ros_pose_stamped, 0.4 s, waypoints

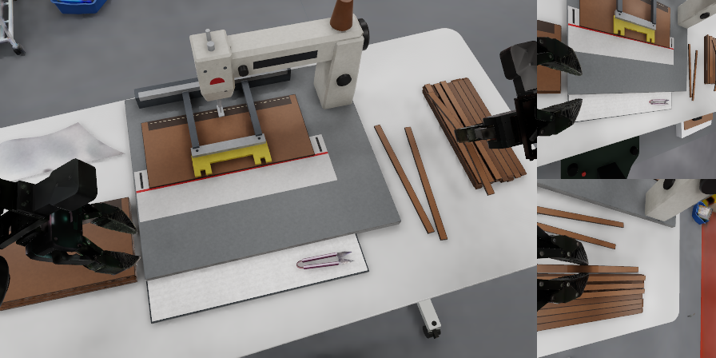R 550 -380 82, 52 3 -85, 6 -100 0, 14. L 443 259 137, 0 -54 -84, -100 -1 0, 40. Camera 148 106 834, 46 -11 -88, -23 -97 0
right_pose: {position: {x: 0.5501, y: -0.3800, z: 0.0820}, orientation: {x: -0.962, y: -0.027, z: -0.272, w: 0.009}}
right_gripper: {position: 0.0135}
left_pose: {position: {x: 0.4426, y: 0.2587, z: 0.1371}, orientation: {x: 0.681, y: -0.676, z: 0.198, w: 0.199}}
left_gripper: {position: 0.0404}

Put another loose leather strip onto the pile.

right_pose: {position: {x: 0.5520, y: -0.3796, z: 0.0852}, orientation: {x: -0.961, y: -0.028, z: -0.275, w: 0.010}}
right_gripper: {position: 0.0082}
left_pose: {position: {x: 0.4426, y: 0.2586, z: 0.1371}, orientation: {x: 0.681, y: -0.676, z: 0.198, w: 0.199}}
